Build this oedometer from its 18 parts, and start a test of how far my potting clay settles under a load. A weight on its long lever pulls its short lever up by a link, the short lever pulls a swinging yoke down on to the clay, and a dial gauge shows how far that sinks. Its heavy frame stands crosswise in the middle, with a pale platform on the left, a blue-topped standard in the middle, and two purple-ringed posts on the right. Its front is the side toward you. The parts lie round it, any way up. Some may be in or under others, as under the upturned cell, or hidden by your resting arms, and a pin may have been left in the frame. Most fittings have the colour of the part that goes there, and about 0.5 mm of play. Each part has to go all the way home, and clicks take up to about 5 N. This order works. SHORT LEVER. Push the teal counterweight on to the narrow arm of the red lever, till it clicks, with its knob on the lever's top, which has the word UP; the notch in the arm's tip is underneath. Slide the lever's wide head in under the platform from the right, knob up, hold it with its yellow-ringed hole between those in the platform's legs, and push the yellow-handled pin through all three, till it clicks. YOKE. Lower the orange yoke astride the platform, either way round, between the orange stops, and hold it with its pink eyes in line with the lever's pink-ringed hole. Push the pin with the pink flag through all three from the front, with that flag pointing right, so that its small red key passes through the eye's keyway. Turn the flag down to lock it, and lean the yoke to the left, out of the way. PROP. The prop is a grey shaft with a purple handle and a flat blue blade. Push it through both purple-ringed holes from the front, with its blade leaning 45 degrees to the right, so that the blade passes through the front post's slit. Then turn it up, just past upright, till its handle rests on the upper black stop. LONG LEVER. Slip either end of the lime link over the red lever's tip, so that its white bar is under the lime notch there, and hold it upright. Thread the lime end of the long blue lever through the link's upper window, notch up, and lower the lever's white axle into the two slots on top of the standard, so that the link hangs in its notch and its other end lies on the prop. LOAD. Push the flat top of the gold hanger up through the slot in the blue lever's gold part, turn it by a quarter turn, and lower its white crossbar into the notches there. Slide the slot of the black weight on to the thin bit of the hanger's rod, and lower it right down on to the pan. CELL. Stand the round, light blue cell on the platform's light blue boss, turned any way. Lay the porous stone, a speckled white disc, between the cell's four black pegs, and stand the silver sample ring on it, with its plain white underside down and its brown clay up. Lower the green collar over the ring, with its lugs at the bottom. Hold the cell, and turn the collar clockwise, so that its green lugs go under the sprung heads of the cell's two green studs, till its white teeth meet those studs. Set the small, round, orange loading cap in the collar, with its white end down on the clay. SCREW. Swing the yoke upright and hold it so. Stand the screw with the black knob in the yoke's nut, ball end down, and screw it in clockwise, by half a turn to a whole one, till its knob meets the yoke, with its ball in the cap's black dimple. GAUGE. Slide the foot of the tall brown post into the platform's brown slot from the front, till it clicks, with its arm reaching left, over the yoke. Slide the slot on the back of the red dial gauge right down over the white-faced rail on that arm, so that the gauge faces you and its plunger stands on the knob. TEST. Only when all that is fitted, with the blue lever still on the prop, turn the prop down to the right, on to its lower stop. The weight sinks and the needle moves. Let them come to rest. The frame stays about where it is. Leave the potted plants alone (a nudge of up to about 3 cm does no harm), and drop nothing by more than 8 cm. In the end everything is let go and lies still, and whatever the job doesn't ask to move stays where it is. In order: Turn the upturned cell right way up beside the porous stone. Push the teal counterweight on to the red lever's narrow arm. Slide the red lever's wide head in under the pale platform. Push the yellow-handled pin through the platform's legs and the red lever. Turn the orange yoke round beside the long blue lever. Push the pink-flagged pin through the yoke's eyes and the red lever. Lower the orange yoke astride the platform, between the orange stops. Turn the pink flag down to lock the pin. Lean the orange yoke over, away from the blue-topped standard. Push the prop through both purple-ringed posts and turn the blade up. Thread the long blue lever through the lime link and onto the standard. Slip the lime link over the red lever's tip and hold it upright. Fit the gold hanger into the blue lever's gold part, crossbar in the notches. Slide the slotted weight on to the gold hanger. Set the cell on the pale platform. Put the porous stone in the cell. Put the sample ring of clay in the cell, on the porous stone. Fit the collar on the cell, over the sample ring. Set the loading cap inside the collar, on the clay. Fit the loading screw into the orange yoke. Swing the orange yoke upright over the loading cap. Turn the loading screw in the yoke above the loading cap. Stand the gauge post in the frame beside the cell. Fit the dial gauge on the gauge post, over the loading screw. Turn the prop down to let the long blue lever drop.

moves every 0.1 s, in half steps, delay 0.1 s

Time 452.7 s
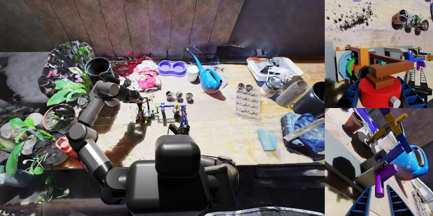C559 R543772391517515597557418503024e589749301 L466737405549583528585448504055e410689326

R503498504502500500476 L502506500
R500498502500498500476 L500506500
R500498502500498498487 L500506498
R500498502500500498487 L502506498
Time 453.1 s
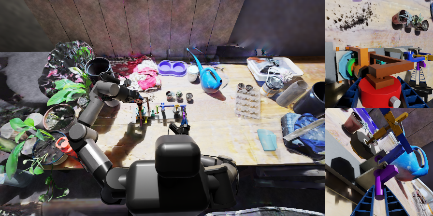C559 R543772392516515597557418503014e590748301 L466737405549583528585448504055e410689326

R500498502502500500487 L502506500
L502506500
L502506500
L502506500
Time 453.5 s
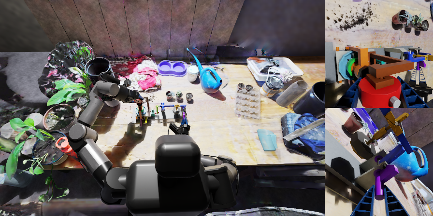C559 R543772392516515598557418503014e590748301 L466737405549583528585448504055e410689326

L502506500
L502506500
L502506500
L502506500
L502506500
R500498500499500514490 L502506500
R500498500498500531490 L502506500
R500498500499500537490 L502506500
R502500502498500535490 L502506500
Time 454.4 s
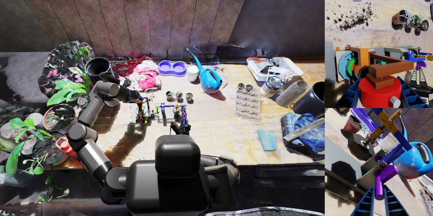C559 R543772392514518597569427503014e591748300 L466737405549583528585448504055e410689326

R502500500498500535490 L502506500
R502498500498500535490 L502506500
R502500500498500535490 L502506500
R502500500499500537490 L502506498
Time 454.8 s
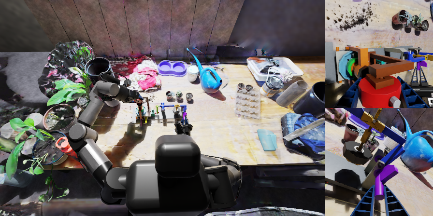C559 R543772392509522597586449504014e594748298 L466737405549583528585448504055e410689326

R502500500498500535490 L502506498
R502500500498500535490 L500506500
R502500500498500535490 L500506498
R502500500498500535490 L502506498
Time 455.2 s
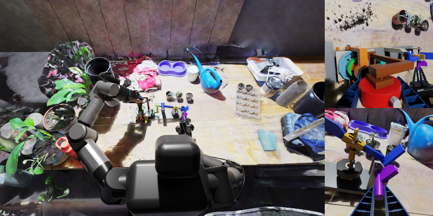C559 R543772392503525597596474504014e598747294 L466737405549583528585448504055e410689326

R502498500498500535490 L502506498
R502498500498500535490 L500506498
R502500500498500535490 L500506498
R502500500498500535490 L500506498
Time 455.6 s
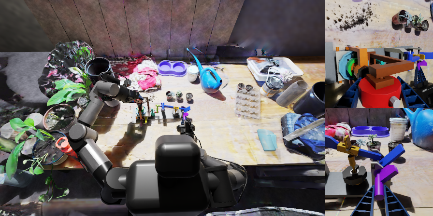C559 R543772392496526597600501504014e601746291 L466737405549583528585448504055e410689326

R502500500498500535490 L500506498
R502500500498500535490 L500506498
R502500500498500535490 L500506498
R502498500498500535490 L502506500
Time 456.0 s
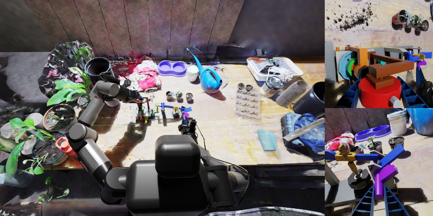C559 R543772392489525596596528504014e603745287 L466737405549583528585448504055e410690326

R502498500500500535490 L502506500
R502500500500500535490 L502504498
R502500500498500535490 L502504498
R502500500498500535490 L500504500
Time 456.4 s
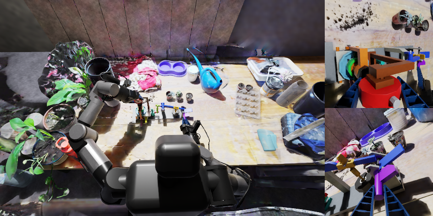C559 R542772392483522596585553503014e604745282 L466737405549583528585448504055e410690326

R502498500498500535490 L500504500
R502498500498500535490 L502504498
R502500500498500535490e477516462 L502504498
R502500500500500535490e470520461 L500504498
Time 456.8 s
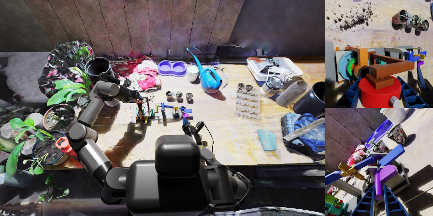C559 R542772392477518596568573503014e603746277 L466737405549583528585448504055e410690326

R502500500500502520490 L500504500
L502504500
L502504498
L500504498
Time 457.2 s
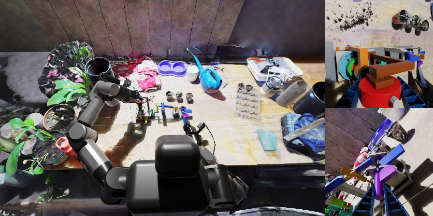C559 R542772392475515596559581502014e599748273 L466737405549583528585448504055e410690326

L500504498
L500504500
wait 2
R500498500500500500514 L502504498498502500515
R500500500500500500509 L502504498498502500515
R500500498500498500506 L502502500500500500512
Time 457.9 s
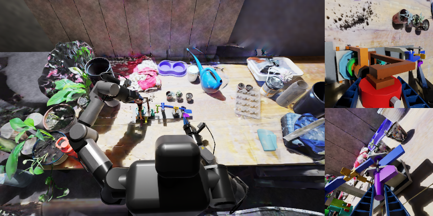C559 R543772392476515596558581502019e599748273 L466738404549583527585448504061e410690327

L498496502
hold
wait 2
R502498491 L493490497
R505498483 L489482494
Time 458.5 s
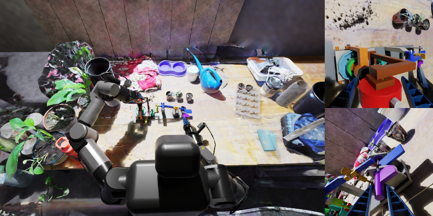C559 R543771392475515596558581502023e600748272 L466738404549583527585448504068e410690326

R508496468 L482466489
R510494455 L479452486
R509498470 L486466492
R507496480 L489472494
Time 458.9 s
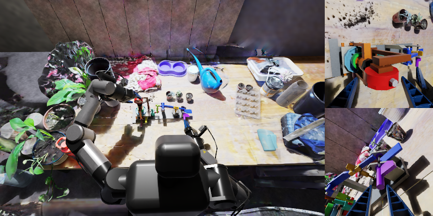C559 R544770385475515596558581503023e601747266 L461732402549583527585448505068e408687325

R505488483 L486472488
R505488483 L484466493
R506492487 L489474494
R504496491 L493482495
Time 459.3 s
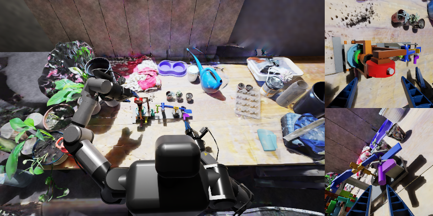C559 R545768382475515596558581503023e603745263 L459726400549583527585448504068e407684323

R504494491 L496490499
R504492489 L500496500
R504494489
R504494489
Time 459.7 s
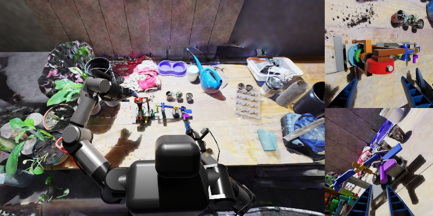C559 R545767380475515596558581503023e604744261 L458725400549583527585448504068e407684323

R504492489
R504492489
R503496493
hold
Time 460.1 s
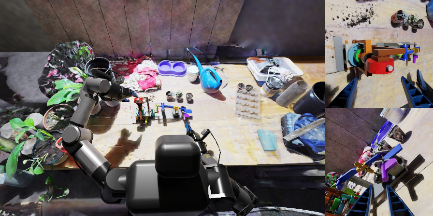C559 R546766378475515596558581502023e605742260 L458725400549583527585448504068e407684323

hold
hold
hold
hold
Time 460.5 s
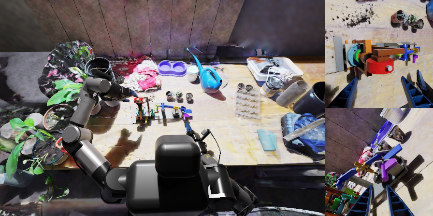C559 R546766378475515596558581502023e605742259 L458725400549583527585448504068e407684323

hold
hold
hold
hold
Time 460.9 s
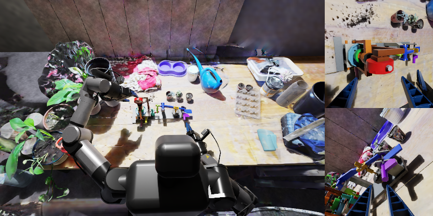C559 R546765378475515596558581502023e605742259 L458725400549583527585448504068e407684323

hold
hold
hold
hold
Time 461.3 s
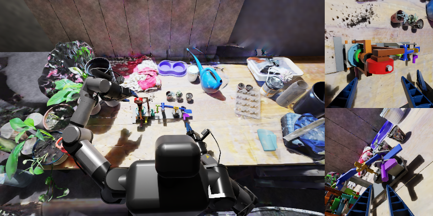C559 R546765378475515596558581502023e605742259 L458725400549583527585448504068e407684323

hold
hold
hold
hold
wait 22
done
